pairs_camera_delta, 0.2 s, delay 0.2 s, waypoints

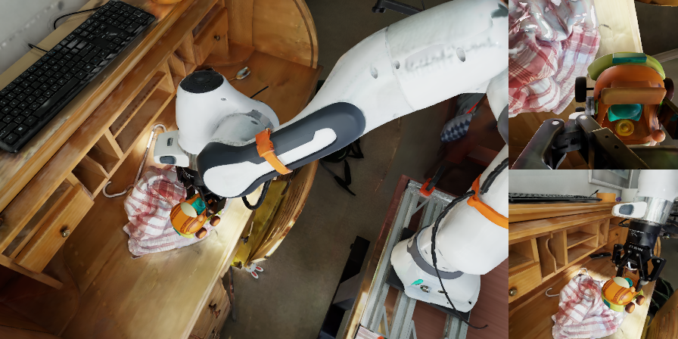R -126 81 786, -13 65 75, 72 58 -38, 64. Camera 1113, 0 -52 -86

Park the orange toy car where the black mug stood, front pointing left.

position x=-25 y=+43 z=+1 rotation rx=+0.9 ry=-2.5 rz=-2.7 grip=-40
